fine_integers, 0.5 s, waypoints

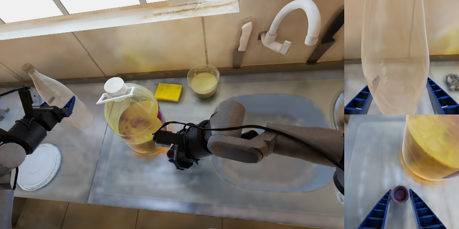R 351 168 42, 0 64 -77, 100 0 0, 35. L 502 568 164, 94 0 -34, 0 -100 1, 83. Camera 150 1 706, 46 24 -86, 11 -97 -21
35086,16798,4213,-18169,-18193,-6616,3473,50228,56831,16408,25688,64,18023,8318

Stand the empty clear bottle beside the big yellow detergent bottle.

35091,16795,4203,-18180,-18189,-6602,0,50234,56835,20303,25700,9,18053,7491
